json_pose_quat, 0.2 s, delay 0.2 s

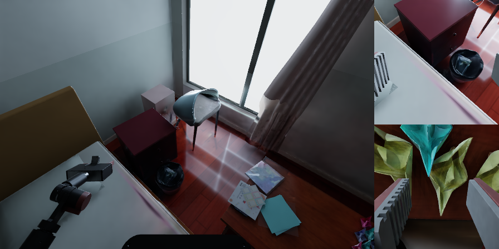R 39 -635 73, -9 -14 -99, -53 -83 17, 37. L 551 390 217, 75 -1 -66, 1 -100 2, 70. Base. Camera 106 0 951, 69 0 -72, 0 -100 0
{"right": {"position": [0.039, -0.635, 0.073], "rotation": [0.082, 0.956, -0.282, -0.025], "gripper": 0.037}, "left": {"position": [0.551, 0.390, 0.217], "rotation": [0.009, 0.910, 0.009, 0.414], "gripper": 0.070}, "base": [0.000, 0.000, 0.000]}

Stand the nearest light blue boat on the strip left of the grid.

{"right": {"position": [0.040, -0.634, 0.064], "rotation": [0.082, 0.955, -0.284, -0.026], "gripper": 0.018}, "left": {"rotation": [0.008, 0.910, 0.009, 0.414]}}
